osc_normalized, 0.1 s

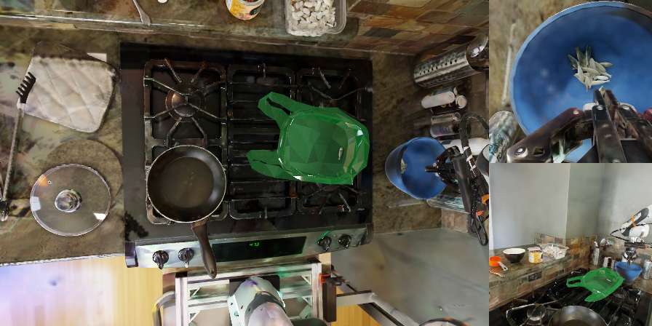R 424 -503 130, -2 1 -100, 96 29 -2, 7. Camera 452 209 770, -1 -21 -98, 0 -98 21

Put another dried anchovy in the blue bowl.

[-0.001, -0.007, -0.040, 0.000, 0.000, 0.000, 1.00]
